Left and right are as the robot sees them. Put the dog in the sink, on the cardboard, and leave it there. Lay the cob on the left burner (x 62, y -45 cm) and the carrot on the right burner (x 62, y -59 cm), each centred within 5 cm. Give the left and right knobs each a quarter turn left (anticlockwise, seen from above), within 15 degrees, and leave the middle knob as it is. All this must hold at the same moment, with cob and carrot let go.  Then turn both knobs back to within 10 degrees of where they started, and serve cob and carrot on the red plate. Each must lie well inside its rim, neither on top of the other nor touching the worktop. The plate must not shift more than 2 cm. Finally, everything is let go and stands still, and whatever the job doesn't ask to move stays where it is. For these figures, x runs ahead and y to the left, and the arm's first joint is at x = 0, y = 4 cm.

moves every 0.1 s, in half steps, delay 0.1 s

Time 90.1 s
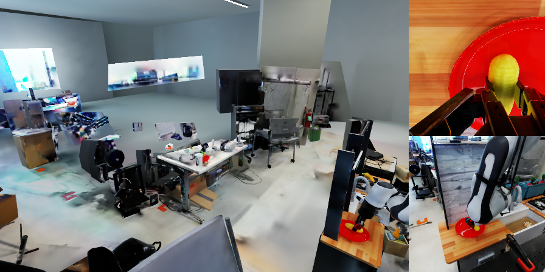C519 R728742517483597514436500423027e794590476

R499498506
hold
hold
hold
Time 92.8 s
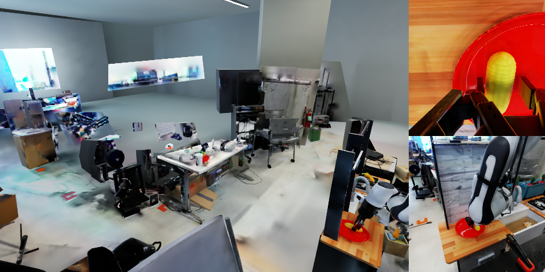C519 R728742518482597516434500425046e794590476

hold
hold
hold
R503464497
R506432496
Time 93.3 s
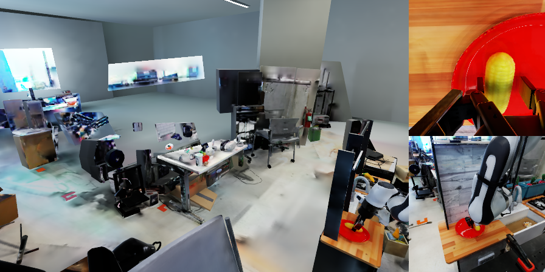C519 R728742518482597515434499425046e794589476

R530384502500500500500
R556350507503502499500
R607358531504512500500
R648380551509520500500
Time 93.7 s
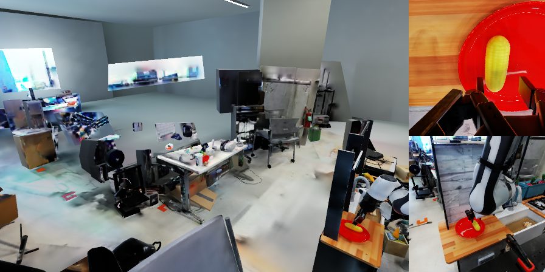C519 R729729520480597516433499426046e798579475

R678412566510526502500
R684434573513530506500
R681446574512532507500
R675448578514532508500
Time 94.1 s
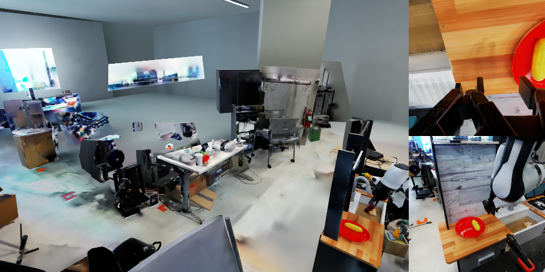C519 R753717531483596523425503434046e806564476

R666448585513534510505
R659448591515534511505
R652452601515534511505
R648456610518532510500
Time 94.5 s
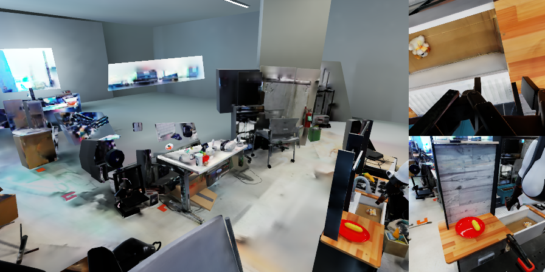C519 R779711544486594530415504447051e814559481

R638466625518530510500
R629474639518530510500
R617486653518528508500
R606494668518528508500
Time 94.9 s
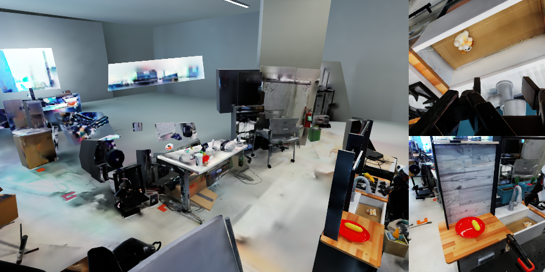C519 R801708560489592538407504463052e823558489

R592508681519526506500
R581520690521526507500
R573534693519528506500
R568542695518530508500
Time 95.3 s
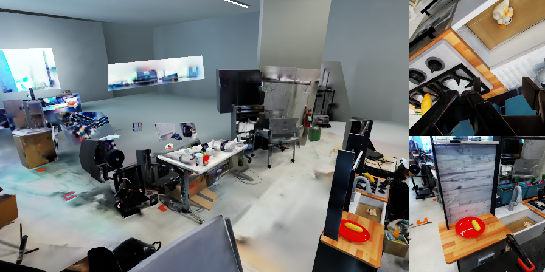C519 R817705580492589545403504476052e831560498

R565548696517530507505
R567550697517530507505
R572556697517526507505
R574560696515524506500
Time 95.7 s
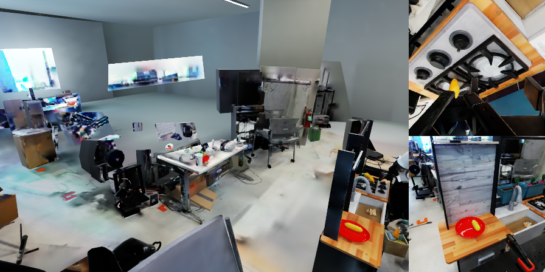C519 R832709608498585552400502492058e838573509

R576568692511516505500
R578574688509510504500
R564570665509502504500
R554564643508498501500
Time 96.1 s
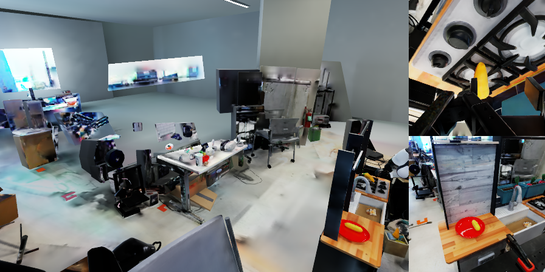C519 R845716631502584554400501503059e848588518

R529550600508496501500
R504536567506496501500
R484526541506494501500
R475520526504494500500
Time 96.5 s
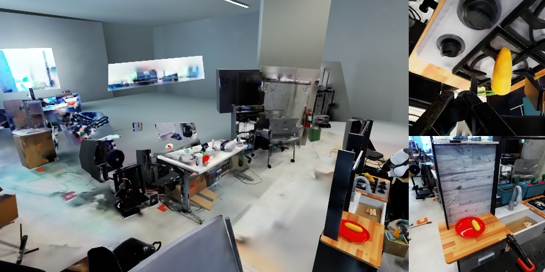C519 R853721643502583555400499504059e857601522

R479516519505494498500
R487514516503494497500
R490512513503496497500
R493506512
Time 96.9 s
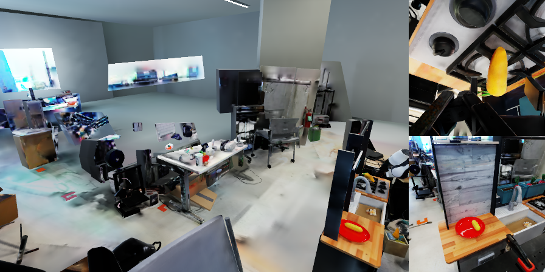C519 R851723645501583556400499502059e857604522

R494502508
R498496506
R501496503
R504496500
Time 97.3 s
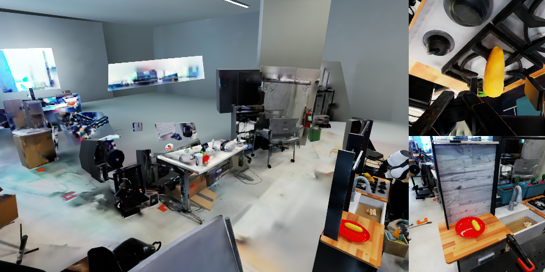C519 R850723646500582557400500501059e856606522

R505498498
R504498495
R502500496
R500500496
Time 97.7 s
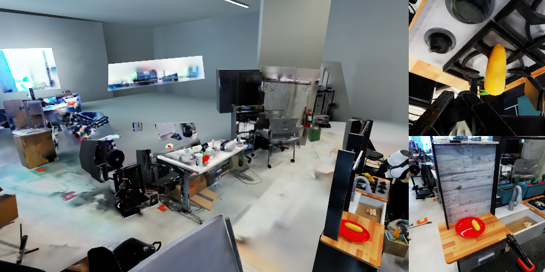C519 R850723647501582557400500501059e856606522

R500500496
R500500496
R500500496
R501500494
R501500494
R502500494
R502498496
hold
R501496498
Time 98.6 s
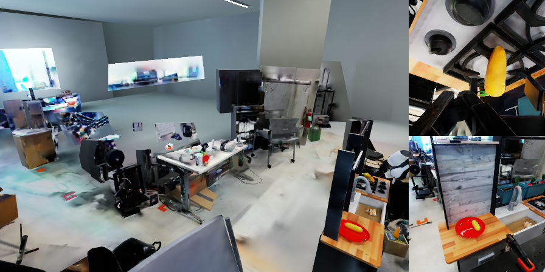C519 R850724646501582557400500502059e856607522

R501496498
R497510516
R495522533497498501500
R495536546
R492548558
R497550558
R501552553
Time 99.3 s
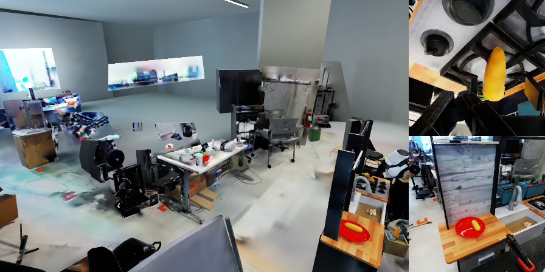C519 R849726649501584554400501501059e856612522

R502542545505500504500
R503530538506502502500
R505518533507502503500
R505510528507502503500
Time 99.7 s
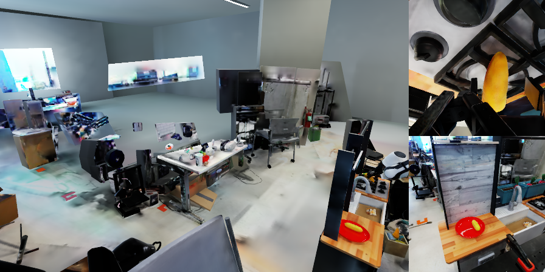C519 R849732652501585553400501500059e858622521

R506508522506502502500
R505506518
R505510513
R507514509
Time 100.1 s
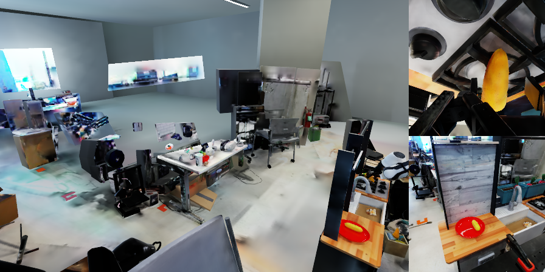C519 R849733654501584554400501501059e858626520

R505514509
R504508511506500502500
R501500513506500502500
R499496517507500503500
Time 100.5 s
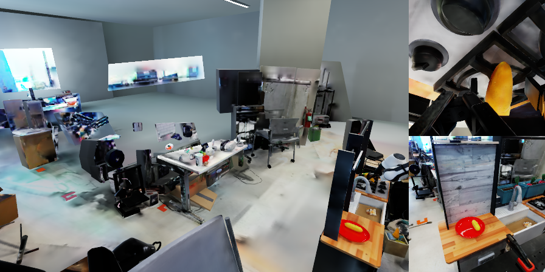C519 R850736652502585553400501501059e858628519

R499492517507500503460
R499490517507500503460
R501488518507500503460
R500488520507500503460
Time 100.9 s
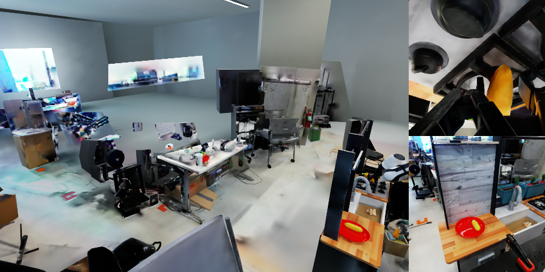C519 R850737652501585553400501501040e859629519

R501488518507500503465
R500492515506500502475
R500494511504500502483
R499496508504500502483
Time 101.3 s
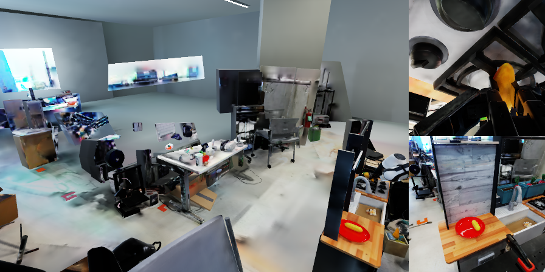C519 R850735654501584555400500501017e859630519

R498498504502500501483
hold
hold
hold
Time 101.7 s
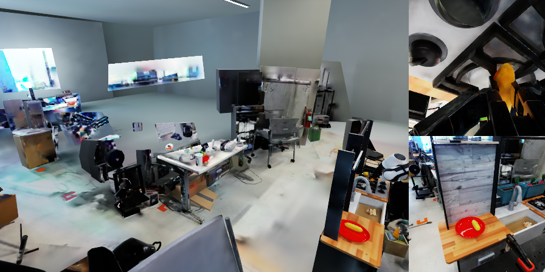C519 R850735654500583556400499501017e859631518

hold
R498476484
R498454469
R498424438
R501396413493500497490
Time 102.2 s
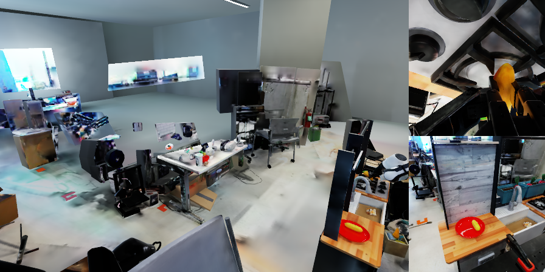C519 R849733655499581559400498500017e859627519

R488390366485498495490
R480406315476496494490
R467462255464494493490
R459506208456492492490
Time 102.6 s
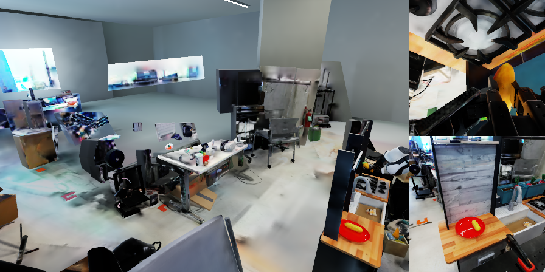C519 R843713654496577563400499495017e855605521

R453530181452488490490
R454532173452488490490
R460524180454488491490
R465502204460490491490
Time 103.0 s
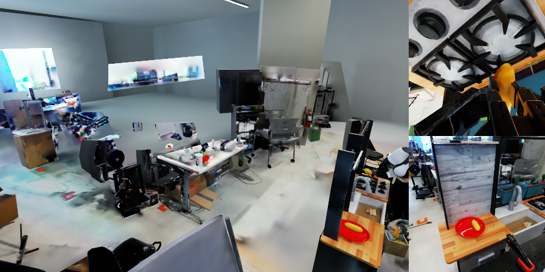C519 R830716624494586551401501485017e847585517

R462476240466490492490
R458460264471488492490
R450456278473488493490
R445458284473488493490
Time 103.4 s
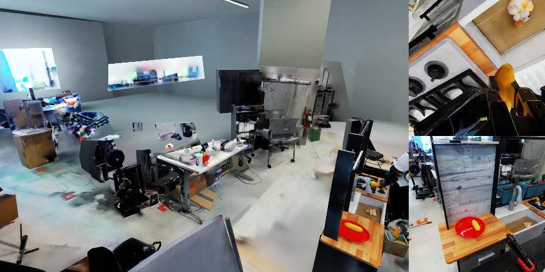C519 R820719591492593536403502475017e840571509

R440462291473488493490
R433466297473490493490
R422470307473490493490
R411472318472490490490
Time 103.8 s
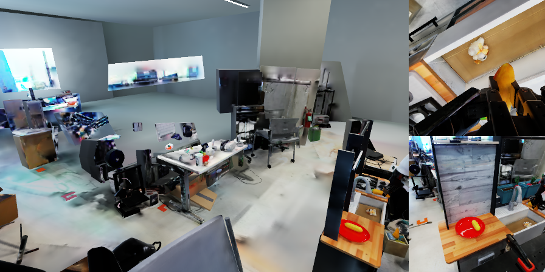C519 R805717565491596525407501464017e832562500

R400476333478488490490
R394478347485486494490
R387484358494484498490
R386490366500482500490
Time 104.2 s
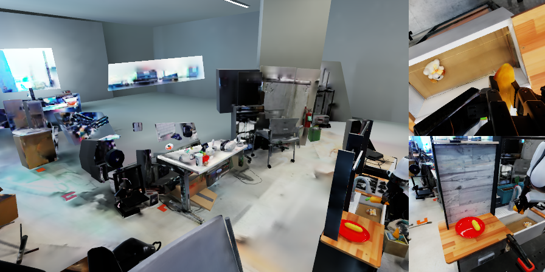C519 R784716543490598516412499452017e824559491

R385492374504482502490
R382496386507480503490
R378500395509480504490
R373506406511480505490
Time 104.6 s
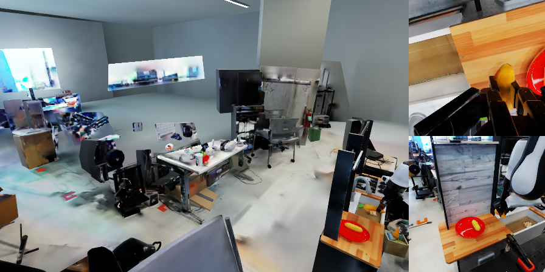C519 R762716524485598516421497439017e813559479

R368510412511480505490
R365514415511480505490
R373540430511484505490
R383566443509488504490
